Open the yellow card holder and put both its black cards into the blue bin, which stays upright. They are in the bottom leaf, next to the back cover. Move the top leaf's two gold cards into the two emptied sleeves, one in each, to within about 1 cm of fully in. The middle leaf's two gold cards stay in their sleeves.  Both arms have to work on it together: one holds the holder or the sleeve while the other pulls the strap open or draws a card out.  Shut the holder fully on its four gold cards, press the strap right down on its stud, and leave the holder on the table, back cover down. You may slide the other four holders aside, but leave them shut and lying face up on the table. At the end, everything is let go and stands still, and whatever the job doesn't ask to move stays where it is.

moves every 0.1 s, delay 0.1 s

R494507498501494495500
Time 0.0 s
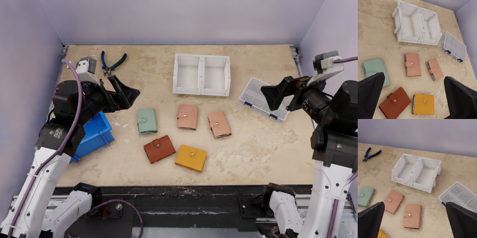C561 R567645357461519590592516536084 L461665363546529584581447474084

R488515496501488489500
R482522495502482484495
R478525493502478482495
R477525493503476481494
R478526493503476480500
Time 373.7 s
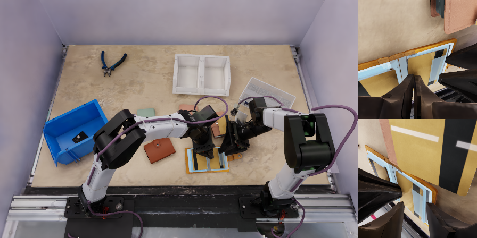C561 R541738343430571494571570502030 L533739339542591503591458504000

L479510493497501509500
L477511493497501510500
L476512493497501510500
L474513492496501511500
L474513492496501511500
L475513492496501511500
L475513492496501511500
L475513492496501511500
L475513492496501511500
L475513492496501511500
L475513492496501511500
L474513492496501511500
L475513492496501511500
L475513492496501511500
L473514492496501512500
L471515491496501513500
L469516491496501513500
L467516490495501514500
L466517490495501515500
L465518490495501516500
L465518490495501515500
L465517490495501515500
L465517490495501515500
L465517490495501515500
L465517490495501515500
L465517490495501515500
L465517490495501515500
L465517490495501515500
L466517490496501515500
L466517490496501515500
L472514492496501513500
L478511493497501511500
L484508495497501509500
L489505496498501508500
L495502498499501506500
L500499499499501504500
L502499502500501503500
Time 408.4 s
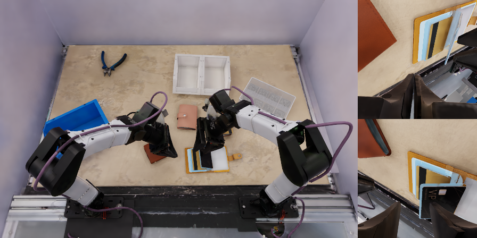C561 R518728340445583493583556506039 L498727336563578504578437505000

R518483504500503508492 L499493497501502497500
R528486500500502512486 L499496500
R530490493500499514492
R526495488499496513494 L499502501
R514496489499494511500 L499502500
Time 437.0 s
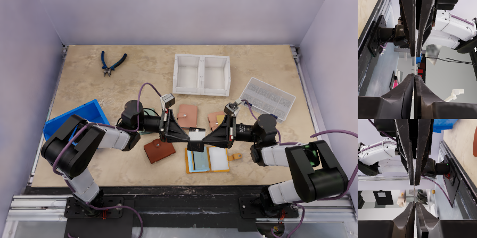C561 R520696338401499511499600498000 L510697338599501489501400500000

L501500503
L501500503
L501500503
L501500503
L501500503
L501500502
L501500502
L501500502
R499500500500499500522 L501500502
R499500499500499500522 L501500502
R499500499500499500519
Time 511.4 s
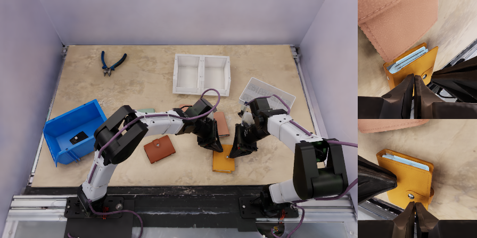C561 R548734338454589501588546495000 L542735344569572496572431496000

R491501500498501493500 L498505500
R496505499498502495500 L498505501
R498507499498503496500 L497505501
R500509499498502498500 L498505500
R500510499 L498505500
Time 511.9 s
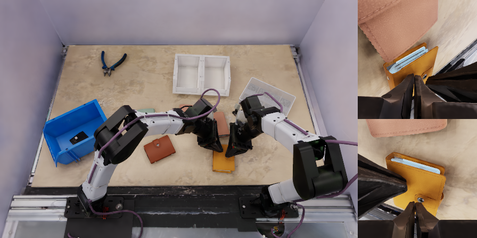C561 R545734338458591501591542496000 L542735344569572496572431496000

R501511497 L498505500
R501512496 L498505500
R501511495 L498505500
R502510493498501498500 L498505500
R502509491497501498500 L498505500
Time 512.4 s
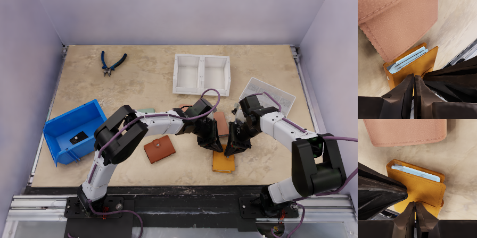C561 R545735340458591503591542496000 L542735344569572496572431496000

R502508491497501498500 L498505500
R502508490497500498500 L498505500
R502508491497500498500 L498505500
R502508491497500499500 L498504500
R502507491497500499500 L498504500
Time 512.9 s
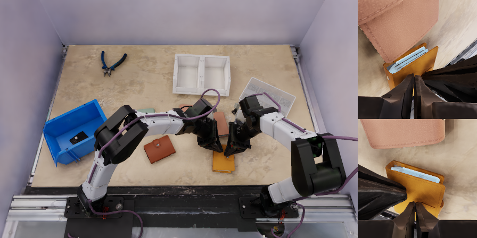C561 R545736340458591503591542495000 L542735344569573495572431496000

R502507491497500499500 L497504501
R502507491497500499500 L497504501
R503504491497500497500 L497504501
R503501492497500496500 L498504500
R503499492496499495500 L498504500
R503496492496499494500 L498504501
R504495491496499494500 L497504501
R504493492496500493500 L497504501
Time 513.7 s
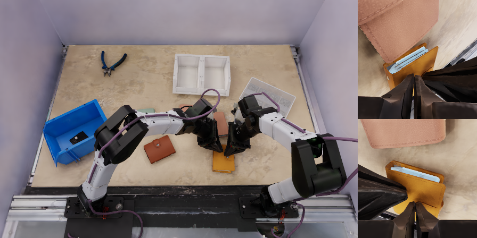C561 R545735340461592503592539496000 L542735344569572495572431496000

R504494494497501495500 L497504501
R503494496498501496500 L497504501
R503494500 L497504500
R502493501 L497504500
R501493502 L497504500
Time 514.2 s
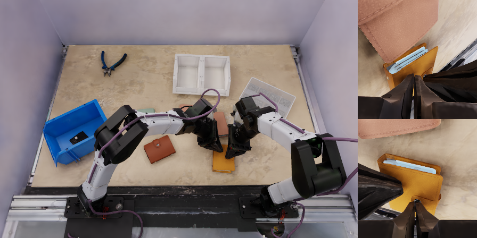C561 R546736337466594499594534494000 L542735344569572495572431496000

R500493502 L497504501
R500494502 L497504501
R500495501 L497504501
R500497500 L497504500
L497504500
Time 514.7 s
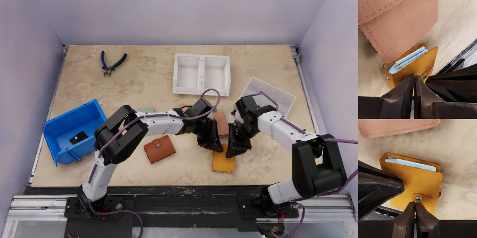C561 R546734338466594499594534494000 L542735344569572495572431496000

L497504500
L497504501
L497504501
R499503500 L497504501
R499505500 L497504500
R499507499 L497504500
R500508498 L497504500
R500510497 L497504501
R501512494 L497504501
R501513493 L497504501
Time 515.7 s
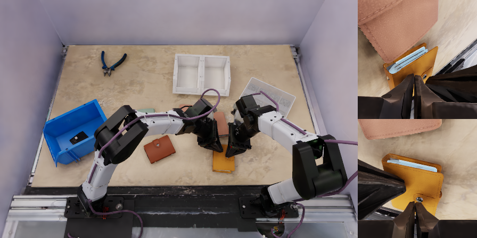C561 R546734338466594501594534494000 L542735344569572495572431496000

R501513492 L497504500
R501510494 L497504500
R501509495 L497504500
R501508496 L497504501
R501508496 L497504501
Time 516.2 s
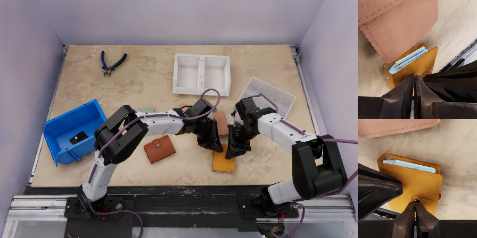C561 R546736337466594500594534494000 L542735344569572495572431496000

R501508496 L497504501
R501508496 L497504500
R501507496 L497504500
R501507496 L497504501
R501507496 L497504501
R501507496 L497504501
R501508495 L497504500
R501510494 L497504500
R502511494 L497504501
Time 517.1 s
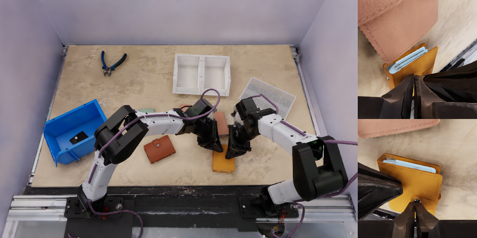C561 R546736337466594502594534494000 L542735344569572495572431496000

R502513493 L497504501
R502514493 L497503500
R502515492 L497503500
R502515492497500499500 L497503500
R502515492497500499500 L497503500
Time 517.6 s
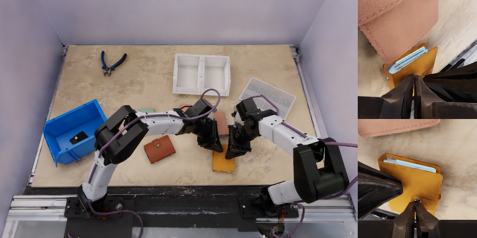C561 R546736337465594503594535495000 L542735344569572495572431496000

R502515492496500499500 L497503500
R502515492496500499500 L498503500
R502515492495499499500 L497503500
R502515492495499499500 L497503500
R502515492495500499500 L497503500
R502515492495500499500 L497503500
R502515492495499499500 L497503500
R502515492495499499500 L497503500
R502509495495499499500 L497497500
R501502498495500499500 L497492500
R501494499496500501500 L497486500
R501486501496500503500 L497481500
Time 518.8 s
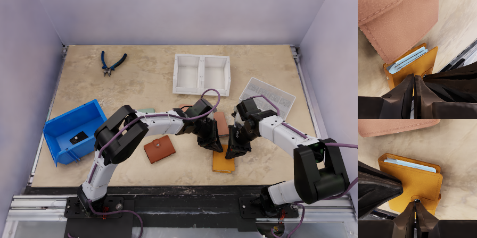C561 R546736337465594503593535495000 L542735344569572495572431496000

R508477500497499509514 L487473499500499502514
R514468500498499515508 L477465498500500502509
R525463498500498521517 L463456494499500502518
R529459494501496524508 L452451491498501501509
R531459491501493527520 L448445488498502499519
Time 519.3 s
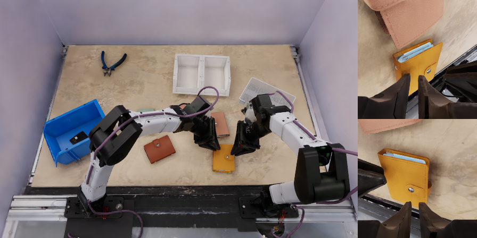C561 R552729339456590504589544489013 L536732345563577499577437497014

R529458488502491529513 L450442486498503497512
R516469488501491523509 L467453485498504496508
R502479488500491517500 L481467484497505495500
R491486489500491511500 L494478484496505495500
R490488494500494509500 L498484484495505495500
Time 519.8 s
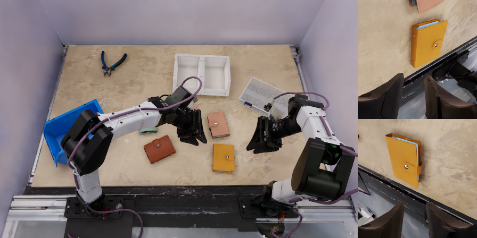C561 R564719338438578505578562491030 L522720346561579502579439496029

R492490497500496507500 L500482486496504494500
R493491499500498506500 L501481487496504493500
R495493500500498505500 L502480488497504493500
R496496500500499504500 L503481491497504493500
R498498500 L503485494498503494500
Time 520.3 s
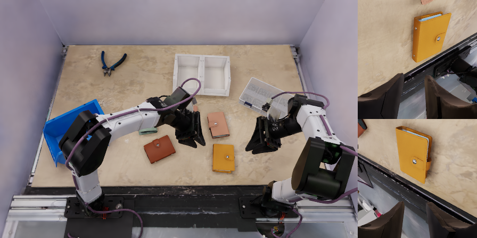C561 R562717337434575503575566495030 L521719343562579499579438496029

L502493496498502496500
L501498499
hold
L500501502
L500502502
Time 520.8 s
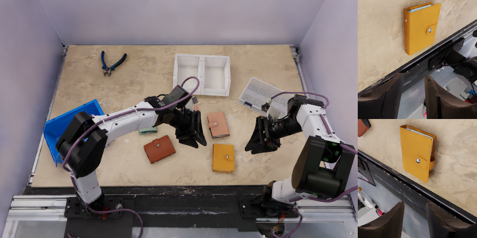C561 R561716336432573502573568495030 L521716342565576495576435496029

L500502501
L501502501
L501502501
L501501502
L501501502
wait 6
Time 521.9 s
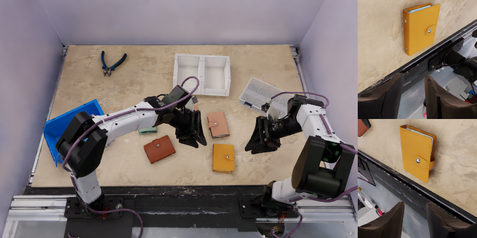C561 R561716336432573502573568495030 L521716342565575496575434496029

hold
hold
hold
hold
hold
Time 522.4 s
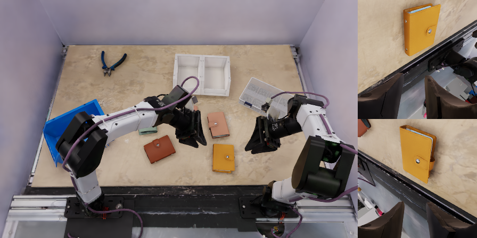C561 R561717337432573502573568496030 L521716342565576496575435496029

hold
hold
hold
hold
hold
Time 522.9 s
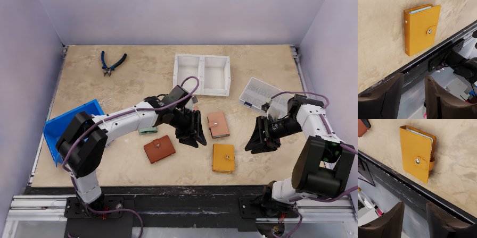C561 R561717337432573502573568496030 L521716342565576496576435496029

done
